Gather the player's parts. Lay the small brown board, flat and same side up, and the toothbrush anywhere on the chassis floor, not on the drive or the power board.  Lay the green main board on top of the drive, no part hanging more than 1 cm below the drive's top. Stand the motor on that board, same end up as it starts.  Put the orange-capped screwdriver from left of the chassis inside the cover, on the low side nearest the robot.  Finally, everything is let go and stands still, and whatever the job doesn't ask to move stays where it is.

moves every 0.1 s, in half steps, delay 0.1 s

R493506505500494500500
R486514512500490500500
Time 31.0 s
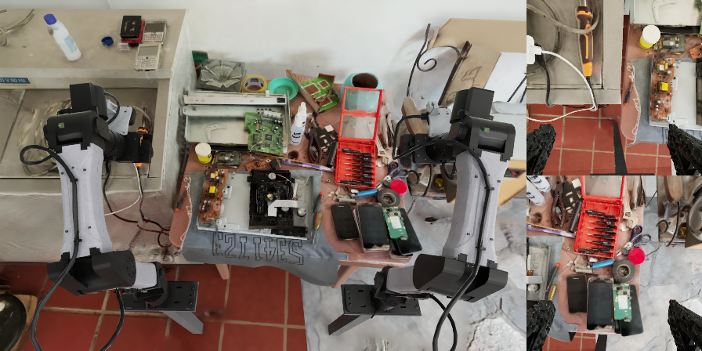C558 R591661368500587550600501499094 L415663369503589546600498498094

R467534527500476500491
R449548543503462500491
R425568564504442501485
R407578580507428501489
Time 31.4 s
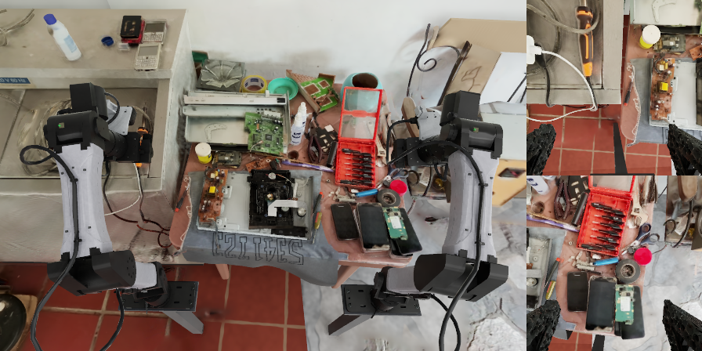C558 R587668370496589546600500509083 L415663369503589546600498498094

R396588595509420502484
R389590599510414504489
R388590601512412505483
R385588598513412507488
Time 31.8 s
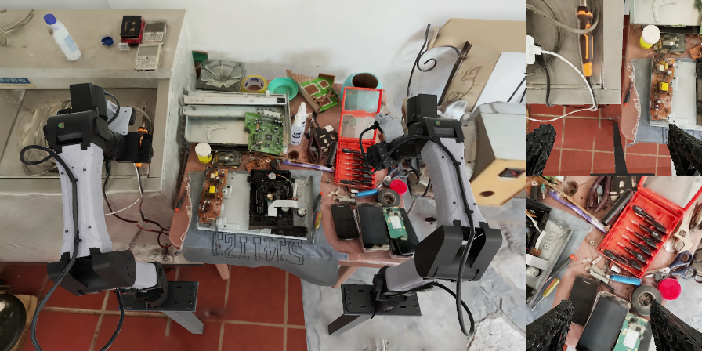C558 R573684382479590538589502545062 L415663369503589546600498498094

R383590594512410508483
R382590590512410508489
R382584590513408509483
R381572594516408512489
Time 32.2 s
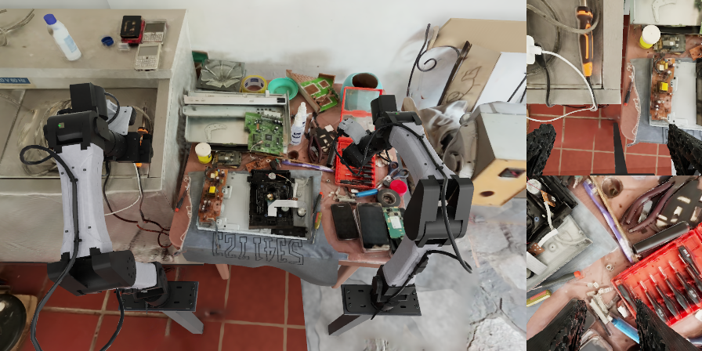C558 R558704395465591523563505577040 L415663369503589546600498498094

R394566582516416512487
R408568562513426512492
R435572532509448511500
R454576517506468511500
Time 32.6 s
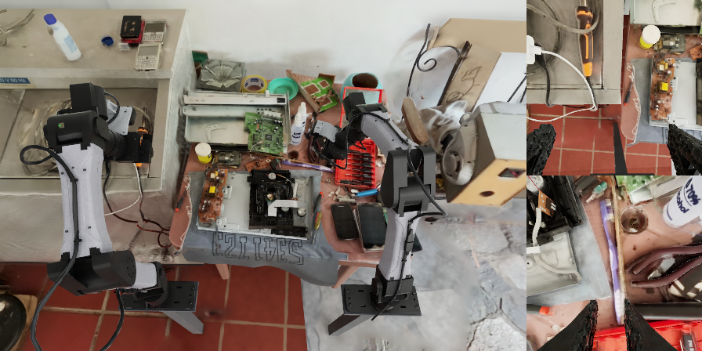C558 R544719408457589511530503595025 L415663369503589546600498498094

R469558507505482510500
R476548500502488510500
R477534495498492509500
R479522494496492510500
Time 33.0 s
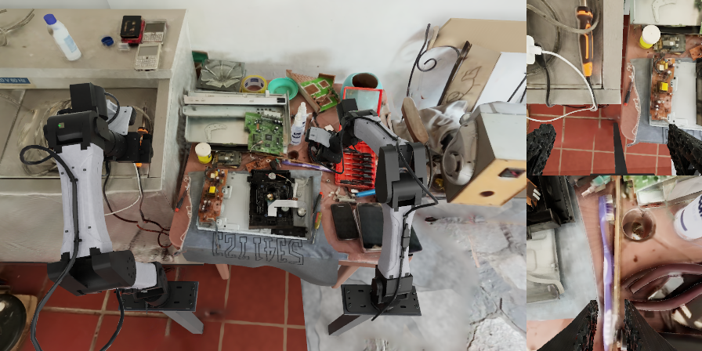C558 R542726410455589511522499597024 L415663369503589546600498498094

R478516491495494509500
R480514487495494509500
R480514487493494507500
R480514484492494509500
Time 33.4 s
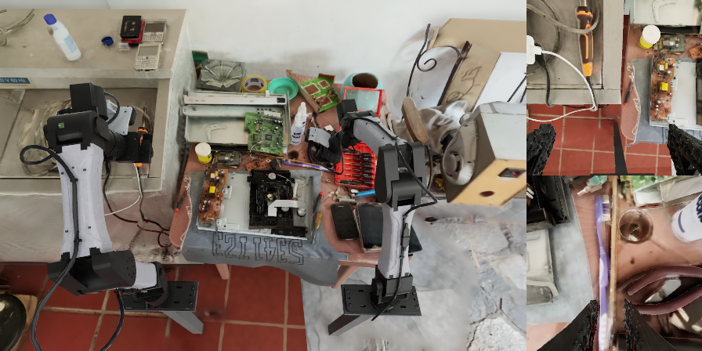C558 R542727411455588512522498598024 L415663369503589546600498498094

R482512487493494507500
R488508489495496506500
R494504492
R500500494
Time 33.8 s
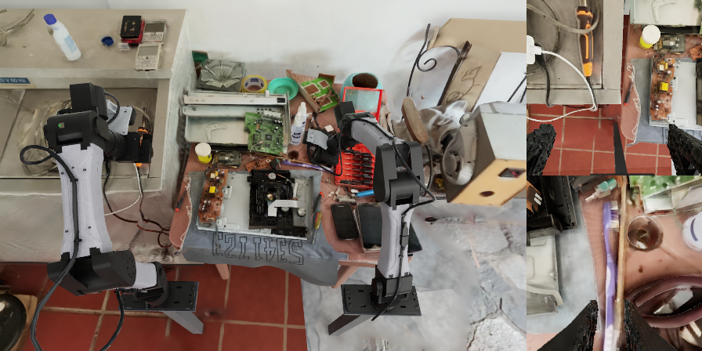C558 R540729410451587509519501598024 L415663369503589546600498498094

R501502496
R501502496
hold
hold
hold
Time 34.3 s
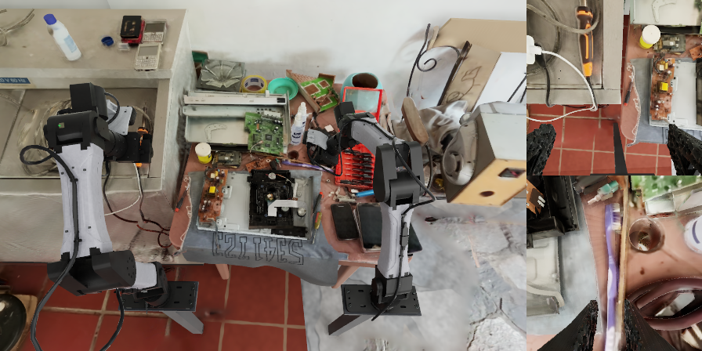C558 R539729410451587509519501598024 L415663369503589546600498498094

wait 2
R503506500
R501512499499498499500
R503512500
R501516501501496499500
R501516501
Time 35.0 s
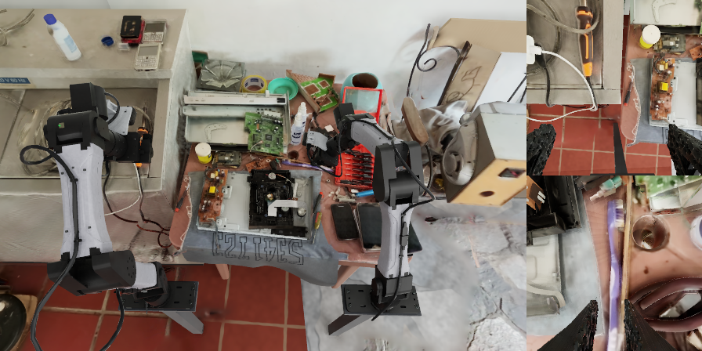C558 R539730409451587507518502598024 L415663369503589546600498498094

R501514501
R500516503
R502518507
R500516508
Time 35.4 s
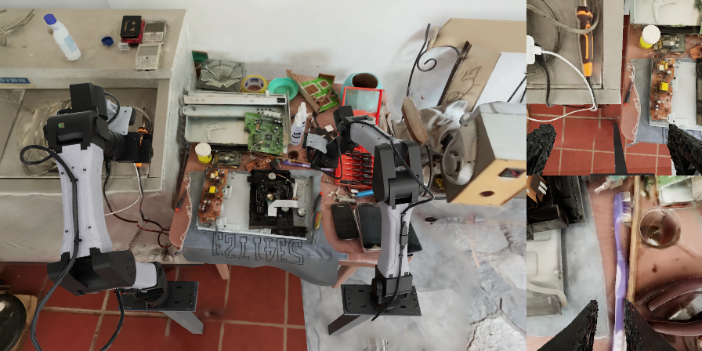C558 R540732408451587506517503598024 L415663369503589546600498498094

R500518508
R500516511
R500514511
R499516510
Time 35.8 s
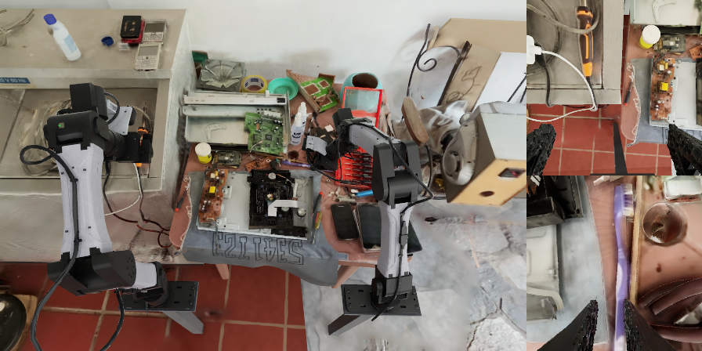C558 R540735408451587505517504598024 L415663369503589546600498498094

R500518508
R500516508
R500514506
R500508508
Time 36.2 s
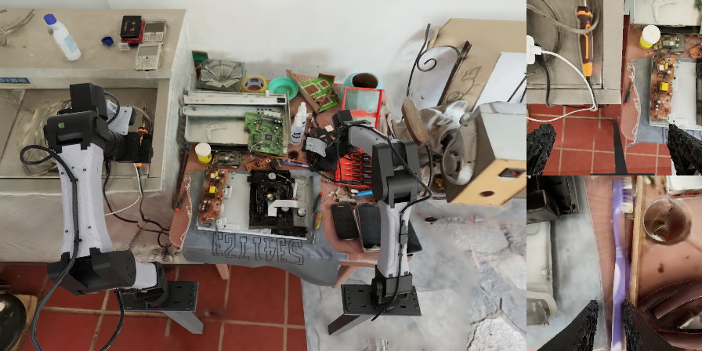C558 R540737408451587506517503598024 L415663369503589546600498498094

R502508507
R502508507
R502508507503498500495
R500508506501498499495
R500500500500500500500
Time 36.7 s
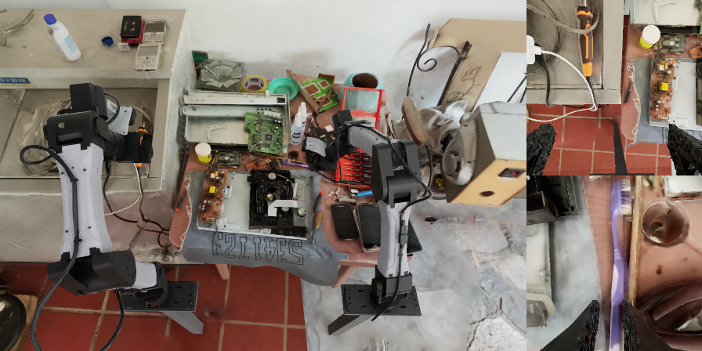C558 R539737408450587507517502599021 L415663369503589546600498498094

R500500500
R500496500
R501496499
R501496499500500500487
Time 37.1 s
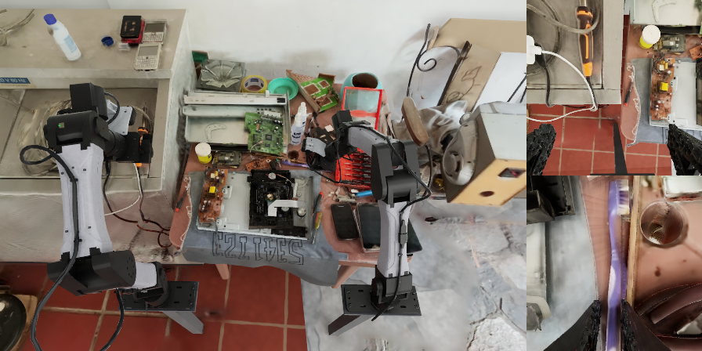C558 R539737409450586507516502599020 L415663369503589546600498498094

R501496499500500500487
R501496499500500500495
R501496499
R501496499
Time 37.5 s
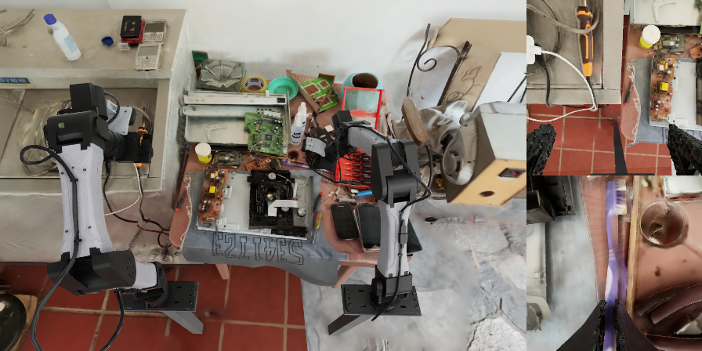C558 R539737409450586507516502599010 L415663369503589546600498498094

R500496500
R500496500
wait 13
R500486497
R500474497
R501442493
R501412490
R499384486
R500366492
R491364492
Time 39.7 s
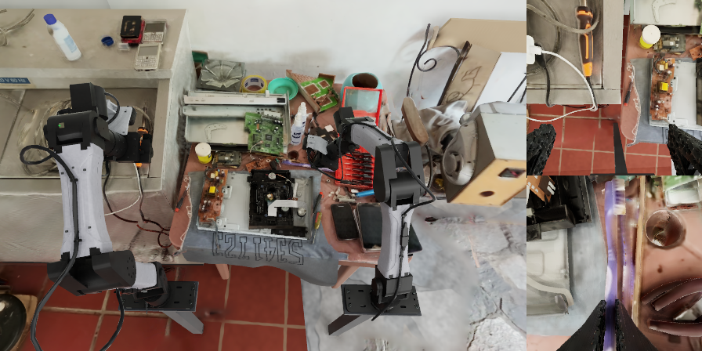C558 R539730406450587506516503599010 L415663369503589546600498498094

R487368485
R458398466501522496500
R432424453504544493500
R394450438508568488500
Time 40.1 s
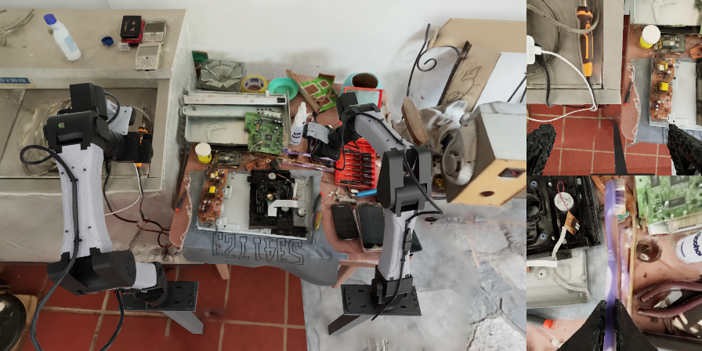C558 R534713401452587509521502598010 L415663369503589546600498498094

R372468447515588487500
R364474470524602486500
R366474485529614489500
R374470492532622492500
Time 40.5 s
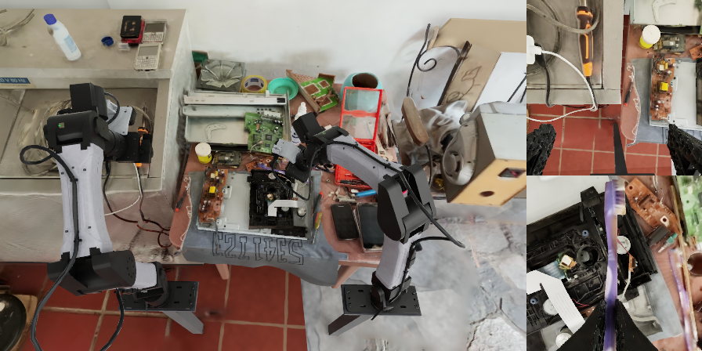C558 R513713384466592520544497590010 L415663369503589546600498498094

R379466492534626493500
R381470496534626493500
R392484490532624489500
R436514487525606488500
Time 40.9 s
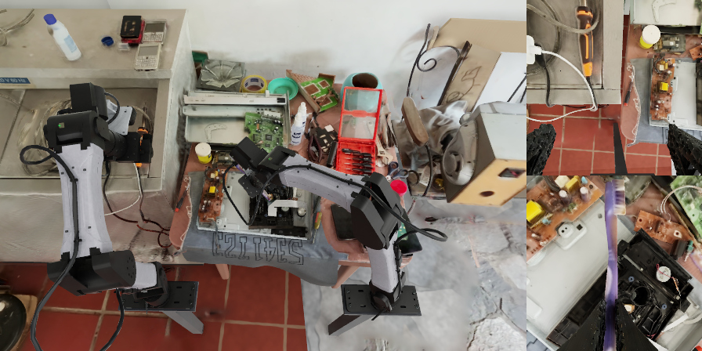C558 R486710376485590542579486559010 L415663369503589546600498498094

R474532490521588484500
R518556501515562484500
R532568516515544487500
R533562517514528491500
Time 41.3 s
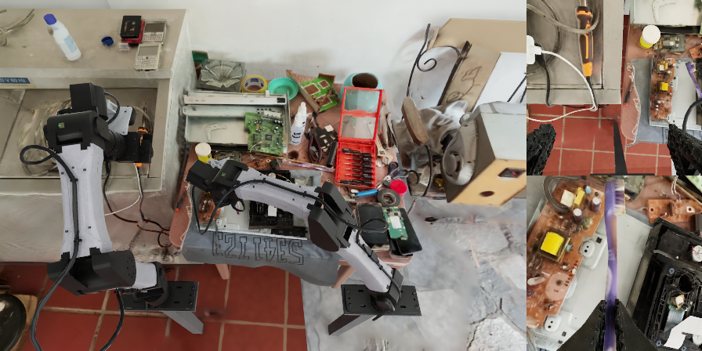C558 R474717371503588548594481529010 L415663369503589546600498498094

R521554519512518492500
R505530527515512498500
R496514531516510501500
R498510528516508501500
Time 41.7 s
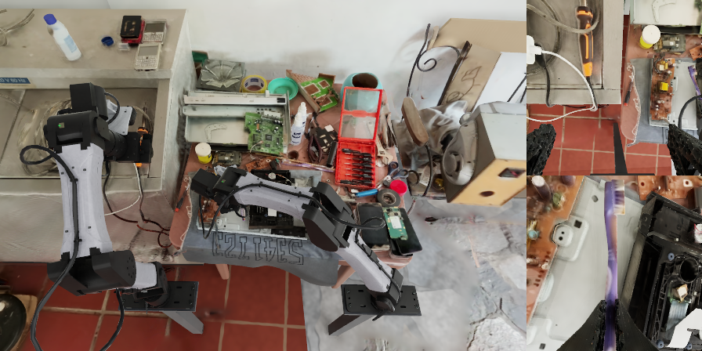C558 R478723370510588547595477523010 L415663369503589546600498498094

R500508527514508499500
R501508525514508497500
R501504525514508497500
R499504521513506498500
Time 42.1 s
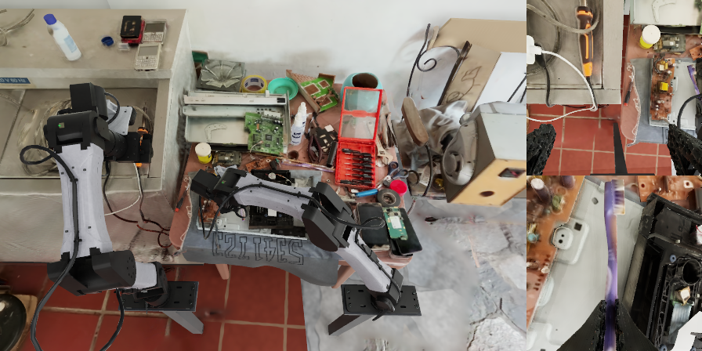C558 R478724371511587548595476522010 L415663369503589546600498498094

R495498517510504501500
R493490513507504504500
R495490509
R496494504
